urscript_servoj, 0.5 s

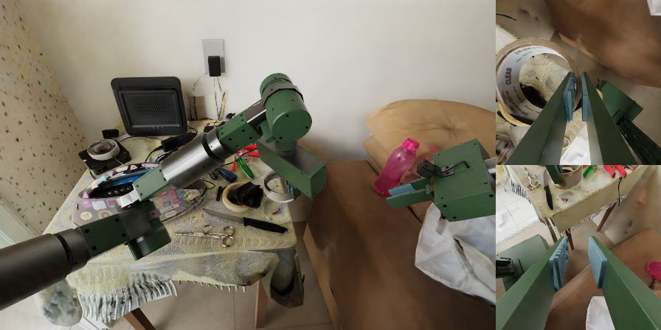R joints 150 -50 -96 -114 91 117 -3, 475 -306 145, 32 55 -77, 87 -50 0, 24. L joints -149 -116 149 -84 -39 111 -31, 533 -108 98, 18 -24 -95, -79 -61 1, 8. Torso joints 568. Base. Head 0 40. Camera 135 1 509, 77 0 -64, 1 -100 0
servoj([2.6244, -0.8789, -1.6739, -1.9813, 1.5959, 2.0369, -0.0500]) # right
rq_move(183) # right
servoj([-2.6028, -2.0211, 2.5968, -1.4619, -0.6824, 1.9345, -0.5343]) # left
rq_move(232) # left
set_torso([0.568])
set_base([0.000, 0.000, 0.0000])
set_head([0.0005, 0.6965])

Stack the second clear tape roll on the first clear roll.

rq_move(184) # right
servoj([-2.7016, -1.9001, 2.4585, -1.3863, -0.7277, 1.9311, -0.3913]) # left
rq_move(255) # left
set_head([-0.0001, 0.6954])
